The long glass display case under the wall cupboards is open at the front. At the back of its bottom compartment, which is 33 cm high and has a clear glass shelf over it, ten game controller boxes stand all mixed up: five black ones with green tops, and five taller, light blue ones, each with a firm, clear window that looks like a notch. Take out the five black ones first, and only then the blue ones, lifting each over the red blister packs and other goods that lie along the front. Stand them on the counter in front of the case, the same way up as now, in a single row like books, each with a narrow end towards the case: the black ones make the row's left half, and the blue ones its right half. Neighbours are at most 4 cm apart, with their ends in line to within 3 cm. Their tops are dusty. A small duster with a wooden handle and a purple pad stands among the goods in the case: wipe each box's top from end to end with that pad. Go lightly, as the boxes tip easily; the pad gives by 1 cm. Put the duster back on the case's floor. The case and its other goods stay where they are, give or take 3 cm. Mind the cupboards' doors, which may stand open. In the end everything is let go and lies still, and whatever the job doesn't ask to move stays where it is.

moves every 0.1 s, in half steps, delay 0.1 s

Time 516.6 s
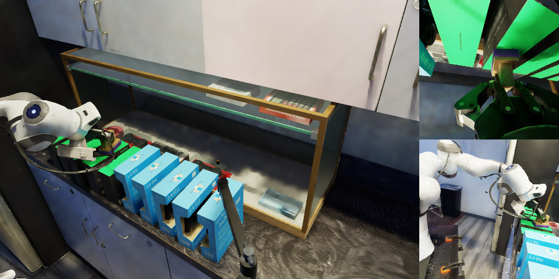C533 R394652487522571567405502530023e299589363

R428500400
R435498406
R449496425
R462494442
R479476467
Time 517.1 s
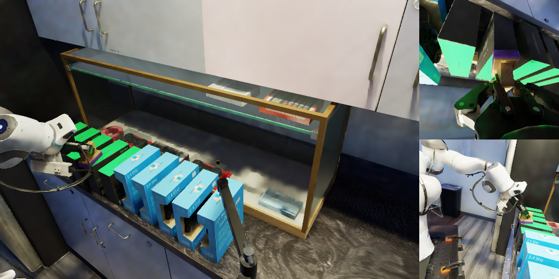C533 R382653470522571567404503528023e291587344

R491456484
R521448480
R545448471499506504490
R586466444499510506490
R616480423499510506490
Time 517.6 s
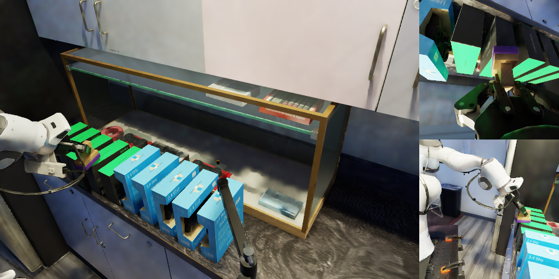C533 R384647464524571567405503531023e291584339

R606504431499508504490
R588522448499504504490
R543526483
R513522507
R498510518
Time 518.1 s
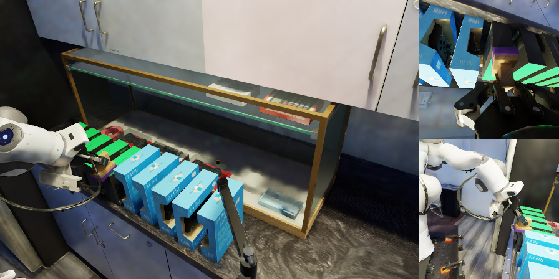C533 R401651452526572564407502536023e294580342

R496502520
R498494520
R500490518
R500490518
R500490518
R500490518
